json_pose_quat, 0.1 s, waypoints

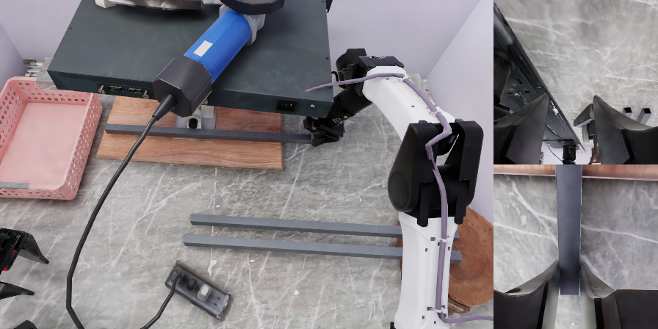R 487 -204 28, 5 50 -87, 100 -1 5, 18. L 131 328 102, -3 -9 -100, 99 -16 -1, 47. Camera 2 -3 700, 51 -4 -86, 1 -100 6
{"right": {"position": [0.487, -0.204, 0.028], "rotation": [0.165, -0.682, -0.684, -0.199], "gripper": 0.018}, "left": {"position": [0.131, 0.328, 0.102], "rotation": [0.028, 0.762, 0.646, -0.041], "gripper": 0.047}}

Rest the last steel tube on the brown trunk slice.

{"right": {"position": [0.453, -0.252, 0.073], "rotation": [0.160, -0.682, -0.686, -0.198], "gripper": 0.000}, "left": {"position": [0.130, 0.328, 0.102], "rotation": [0.028, 0.760, 0.647, -0.041], "gripper": 0.048}}
